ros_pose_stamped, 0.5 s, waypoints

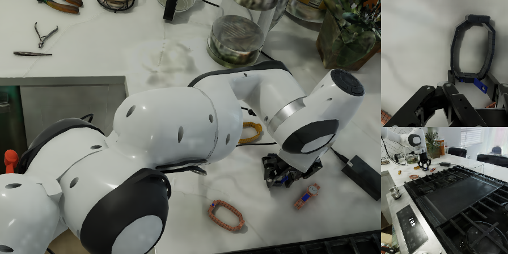R 732 -155 16, -1 0 -100, 76 -65 -1, 42. Camera 75 -217 869, 56 28 -78, 64 -74 20
pose: {position: {x: 0.7323, y: -0.1550, z: 0.0161}, orientation: {x: -0.909, y: -0.418, z: 0.003, w: 0.002}}
gripper: {position: 0.0423}

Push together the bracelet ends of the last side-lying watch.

pose: {position: {x: 0.7368, y: -0.1555, z: 0.0141}, orientation: {x: -0.905, y: -0.426, z: -0.001, w: 0.000}}
gripper: {position: 0.0414}
